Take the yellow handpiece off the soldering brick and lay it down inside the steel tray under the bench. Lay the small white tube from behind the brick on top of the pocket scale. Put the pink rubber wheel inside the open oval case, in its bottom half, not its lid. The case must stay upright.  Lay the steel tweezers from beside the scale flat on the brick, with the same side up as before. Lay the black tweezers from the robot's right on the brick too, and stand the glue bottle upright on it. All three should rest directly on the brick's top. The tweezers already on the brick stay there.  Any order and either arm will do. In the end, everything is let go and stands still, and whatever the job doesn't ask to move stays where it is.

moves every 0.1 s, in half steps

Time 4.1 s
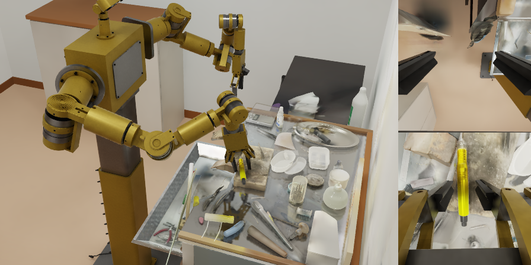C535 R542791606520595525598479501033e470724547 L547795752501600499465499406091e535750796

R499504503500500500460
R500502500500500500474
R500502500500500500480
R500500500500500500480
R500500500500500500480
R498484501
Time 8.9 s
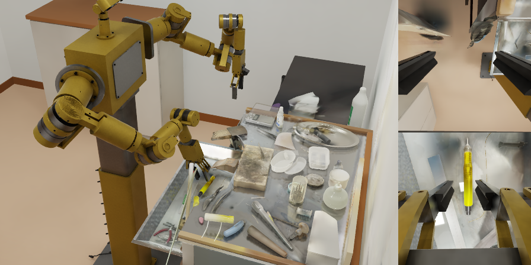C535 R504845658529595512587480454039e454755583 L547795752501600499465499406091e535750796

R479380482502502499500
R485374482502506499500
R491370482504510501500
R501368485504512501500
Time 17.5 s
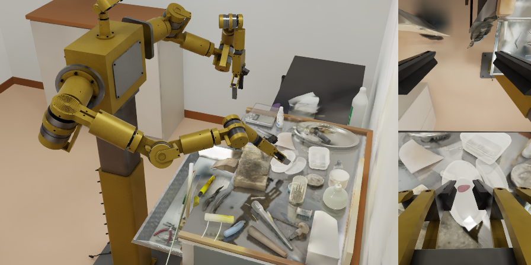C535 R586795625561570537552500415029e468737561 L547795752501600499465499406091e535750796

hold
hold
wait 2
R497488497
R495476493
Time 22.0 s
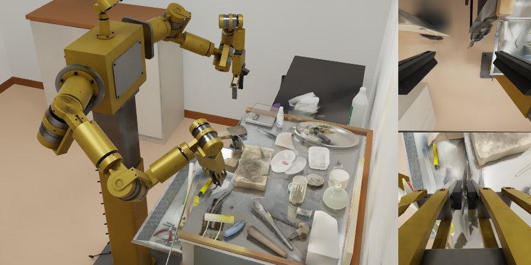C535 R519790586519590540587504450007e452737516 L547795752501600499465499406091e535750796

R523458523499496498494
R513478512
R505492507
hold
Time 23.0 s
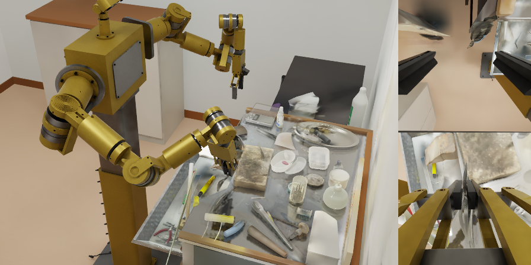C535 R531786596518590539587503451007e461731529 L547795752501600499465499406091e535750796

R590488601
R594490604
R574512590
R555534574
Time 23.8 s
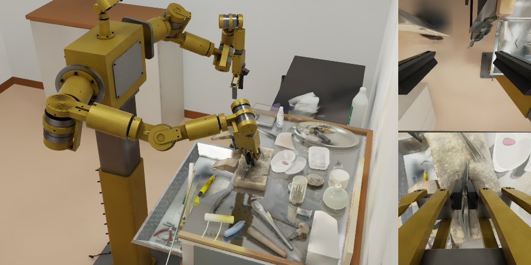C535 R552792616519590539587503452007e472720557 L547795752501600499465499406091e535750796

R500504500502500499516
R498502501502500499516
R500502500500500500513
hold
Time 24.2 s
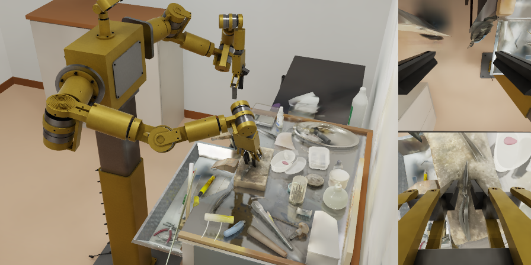C535 R552792617519590540587503452021e472721557 L547795752501600499465499406091e535750796

hold
hold
hold
R497484492 L503492490499506498500
R494468485 L505484479499514496500
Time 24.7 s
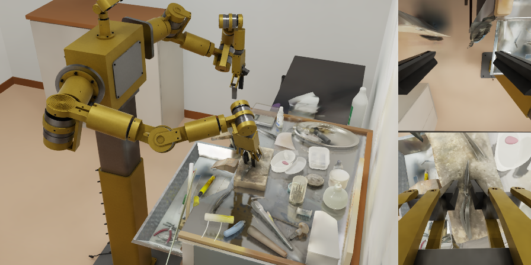C535 R551791616518590540588504452021e471721555 L547794751502600498462499408091e536749795

R485446459 L513468459497528491487e523458494
R472428436 L515454443493538488487e531444491
R464440409499502496500 L528446443493538486481
R457456390 L533444434490540484489
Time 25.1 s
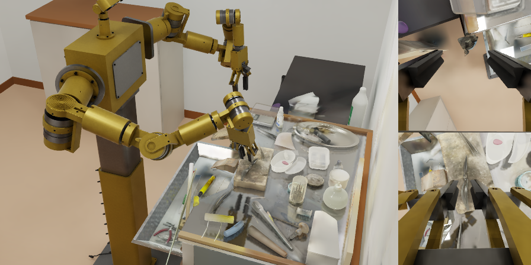C535 R544777603519590540588502452021e469720542 L551785740509599492437500422071e540741792

R457468388497502497500 L544446433485538482485e515460501
R458472392497502497500 L554450433480534480491e508466521
R469478422 L569456449477526479489
R482486445 L573464450473524480493
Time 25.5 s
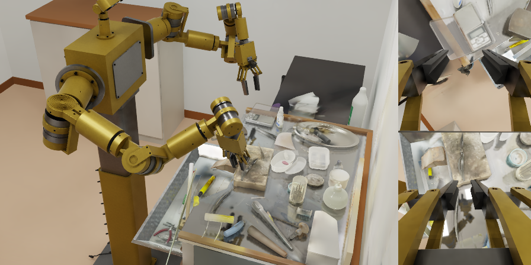C535 R536771584521590539587501451021e463721526 L564775725520594472419500442056e542737793

R492494473 L576476451475524484492
R499500492 L576486451476526487495
L572496452477526489500
L571506455478524493500
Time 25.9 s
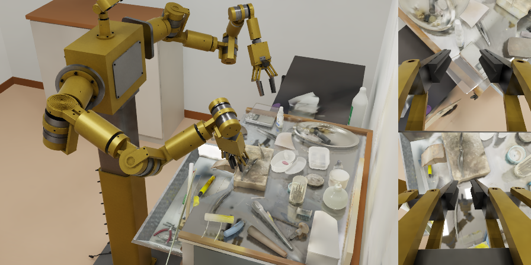C535 R535771582521590539587500451021e462721525 L578771714522585453409501459049e539741798

L550510469486518497500
L532508482491510499500
L514504491496504499500
L502504499
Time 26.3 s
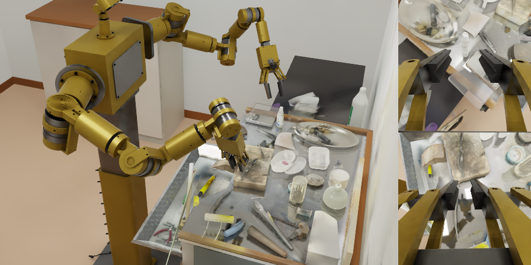C535 R535771582521590539587500451021e462721525 L587772710519581444405500467049e538743798

hold
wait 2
L504518488
L507536474
L511564455501502502500
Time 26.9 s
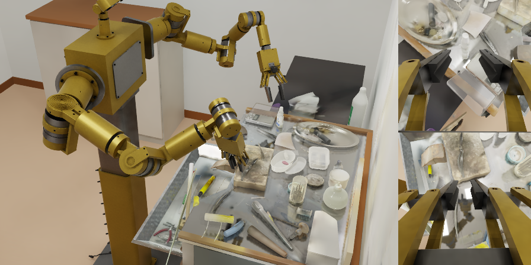C535 R535771582521590539587500451021e462721525 L588777705520580444405500467049e537745797

L517586443
L510574452503502503500
L502556465
L503540473
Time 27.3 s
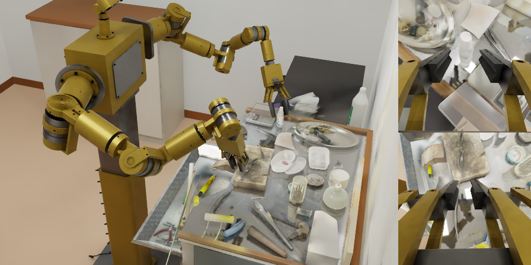C535 R535771582521590539587500451021e462721525 L591790696519581445405500468049e536750791

L503534480
L502518489500502500460
L499506496500502500460
L500500500500500500463
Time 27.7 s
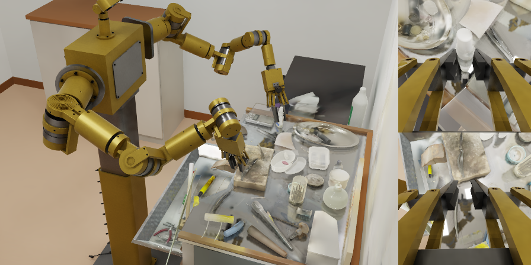C535 R535771582521590539587500451021e462721525 L592794694518581445405500469022e536751789

L500500500500500500478
L500500500500500500478
L500500500500500500478
L500482500
L499462498498498501490
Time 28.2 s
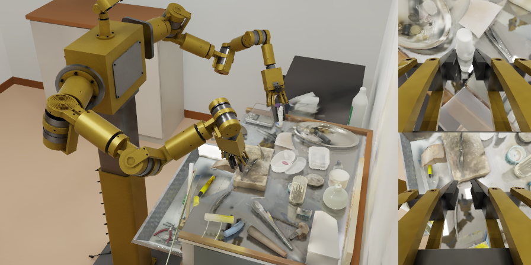C535 R535771582521590539587500451021e462721525 L591793694518582445405500469022e536751789

L497442480497488499490
L493434464499480498490
L491446463501486497490
L490460467501490497490
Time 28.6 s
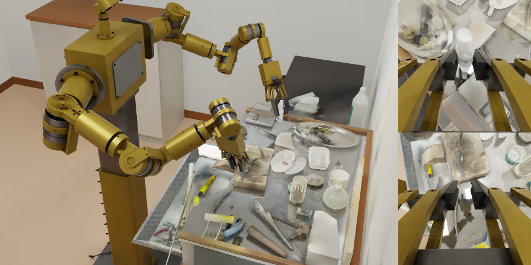C535 R535771582521590539587500451021e462721525 L590781689524582448410499457022e539747783

L495478481
L499492492
hold
hold
L493498481
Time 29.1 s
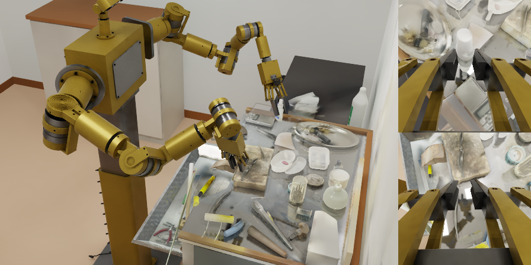C535 R535771582521590539587500451021e462721525 L589780687525582448410500456022e540746779

L487498464
L475496426
L465494398
L456492380497500499490
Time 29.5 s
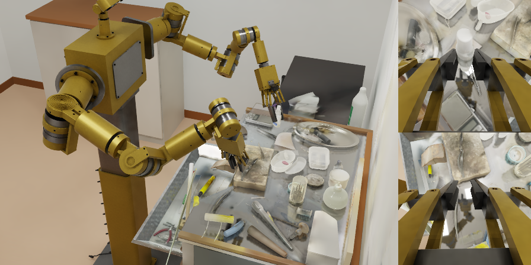C535 R535771582521590539587500451021e462721525 L584779671526582448411500455022e540745768

L453492372
L451494371
L451492371
L451492371
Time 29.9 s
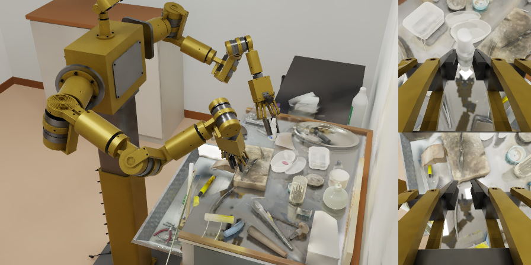C535 R535771582521590539587500451021e462721525 L575779644526581448411499454022e538741747

L451492371500500500490
L451498373
L451500373499500498490
L460520402500494500490
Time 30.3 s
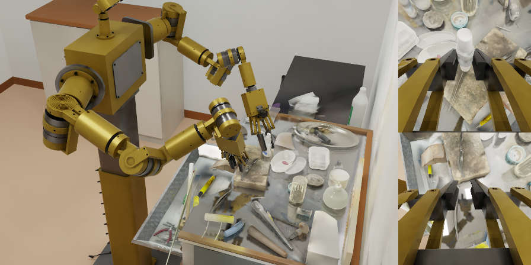C535 R535771582521590539587500451021e462721525 L566779619527581448412499452022e530735728

L468540429502492499490
L479540461
L489530487500498500490
L500518500
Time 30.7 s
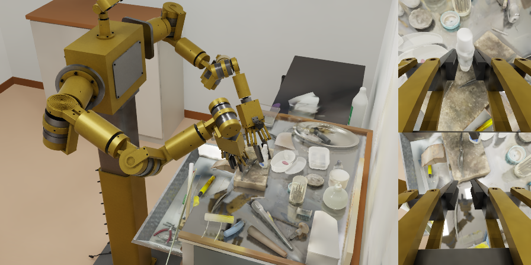C535 R535771582521590539587500451021e462721525 L563785612530581450414500449022e525735721

L498510501e507494506
L500506500500500500520e508490505
L505502502502500499520
L501500502500500500517
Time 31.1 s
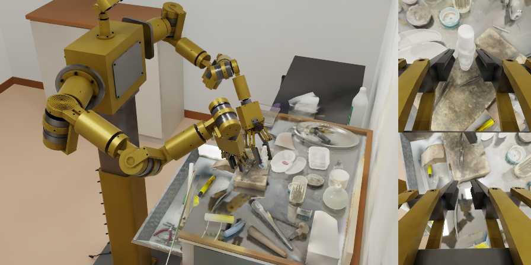C535 R535771582521590539587500451021e462721525 L563787612530581450414500449039e526735722

hold
hold
hold
L495484508
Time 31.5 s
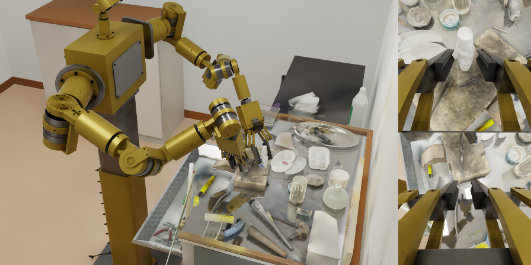C535 R535771582521590539587500451021e462721525 L563786612530581450414500449040e527734722

L490468519
L483442536
L476422551
L490444572500496500500
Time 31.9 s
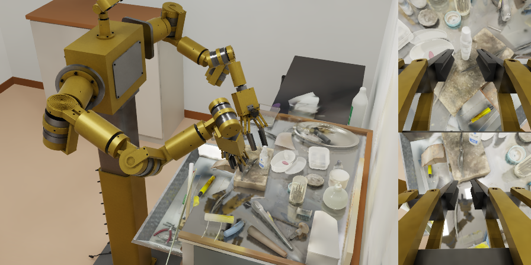C535 R535771582521590539587500451021e462721525 L559775622530581450415500448040e530733727

L507474589503490501500
L520500606506486504496e531512557
L527516614506484504500
L533522620506484504494
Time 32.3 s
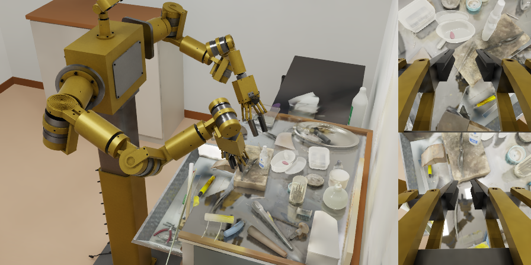C535 R535771582521590539587500451021e462721525 L563775644533584457420500440037e536736738

L529526619506484504500
L531530621506484504500
L530536617506486504500
L531540612506484504500
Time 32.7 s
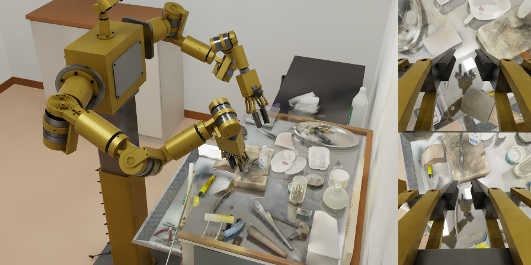C535 R535771582521590539587500451021e462721525 L569781669534587464428500431034e539742753

L530542604504484505500
L524534576503490503500
L515524552503494503500
L507512525
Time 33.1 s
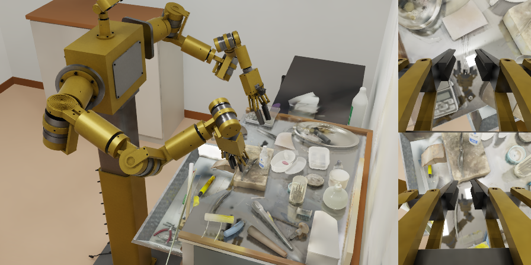C535 R535771582521590539587500451021e462721525 L573787683534589469433500426034e539746763

L503504508
hold
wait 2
L504516494
L510532488
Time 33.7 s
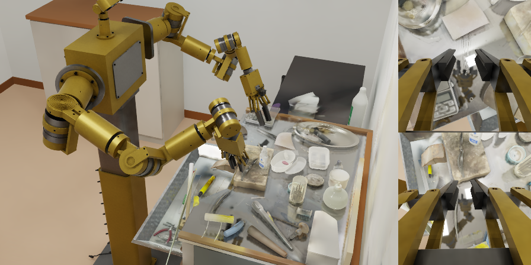C535 R535771582521590539587500451021e462721525 L573789682534588468433500426034e539747764

L512548485
L513556483500502500500
L510546488
L506532493
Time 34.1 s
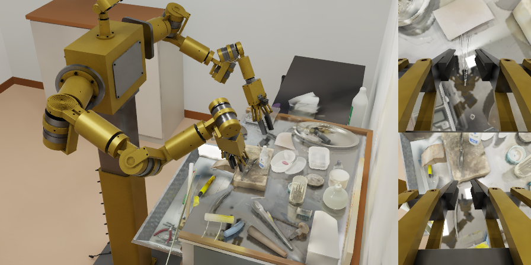C535 R535771582521590539587500451021e462721525 L576798679534588468432500427034e537751765

L503516497500500500465
L500506500500500500465
L500500500500500500479
L500500500500500500490
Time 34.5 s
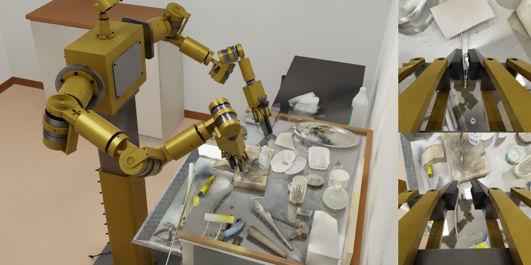C535 R535771582521590539587500451021e462721525 L576800678534588468432500427010e536752765

L500500500500500500490
L500500500500500500490
L489498510
L480496520
L476486515
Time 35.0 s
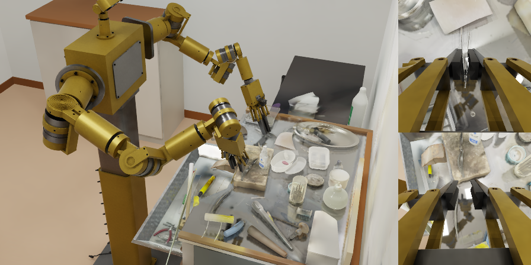C535 R535771582521590539587500451021e462721525 L574799681534588468432500427010e536752766

L476478509500504500490
L478452487500514500490
L482432468500520500490
L488436468497516499490
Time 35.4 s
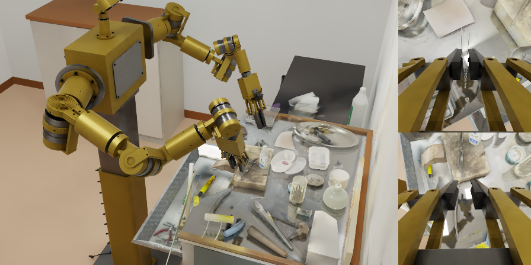C535 R535771582521590539587500451021e462721525 L569790678530589465425500434010e539748763

L492454477497510499490
L498478488
L501492496
hold
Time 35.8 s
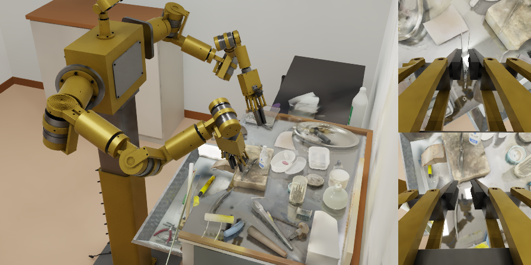C535 R535771582521590539587500451021e462721525 L568785676530588464423500437010e540745761

hold
L495498487500508500490
L491498476500514500490
L481496454500526500490
L472496436500540500490
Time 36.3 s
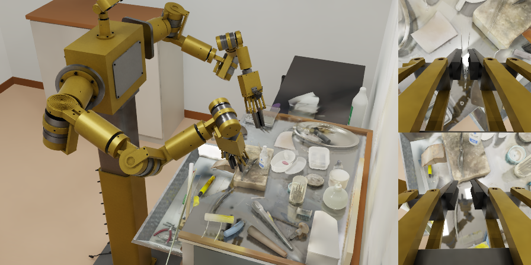C535 R535771582521590539587500451021e462721525 L565785669523589460413500451010e540743759

L469494426500544500490
L468494424500544500490
L465492423498546501490
L465492421499546503490
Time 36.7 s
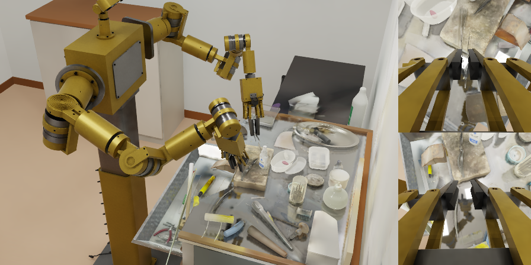C535 R535771582521590539587500451021e462721525 L557784652507588454401500485010e540738751

L467500421501544502490
L464506419500544500490
L470522434500532500490
L477536449501522502490
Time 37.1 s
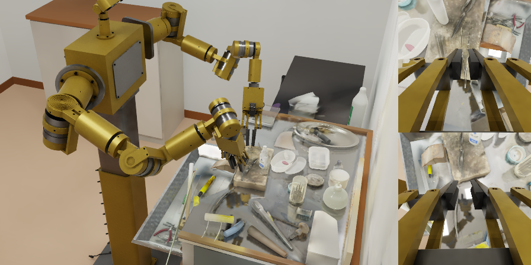C535 R535771582521590539587500451021e462721525 L551788638493588454401500514010e538733740

L486536473501512502490
L494528489
L497516497
L498510501
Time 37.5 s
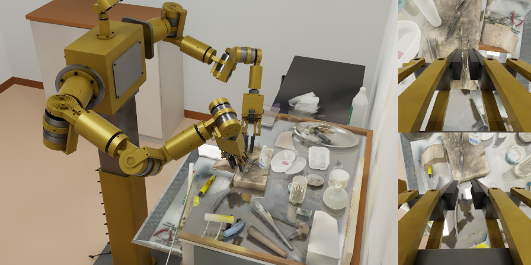C535 R535771582521590539587500451021e462721525 L550792635491588454402500517010e537734737

L500504500500502500518
L498502501500502500518
L500500500500500500515
hold
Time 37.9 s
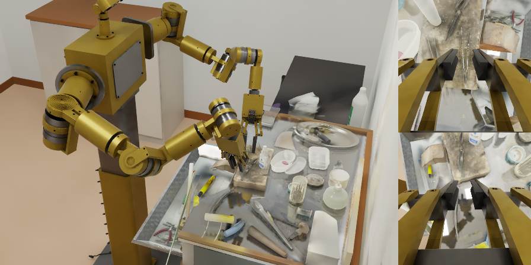C535 R535771582521590539587500451021e462721525 L550792635491588454402500518026e537734737

hold
hold
L500484506
L500468513
L518448519497496499500
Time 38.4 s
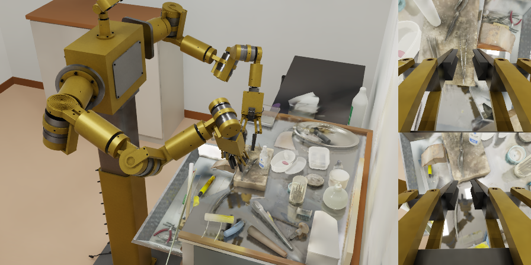C535 R535771582521590539587500451021e462721525 L550789637491588454402500518026e537733738

L532434524496494499500
L564456523492488501500
L592482519487482500500
L606506523485478501505
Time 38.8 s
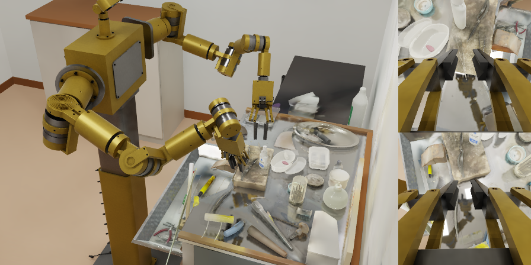C535 R535771582521590539587500451021e462721525 L564780641496584447400501508027e541731744

L611518523485478501505
L602530529490480502500
L594536529490482502500
L566532523494488500500
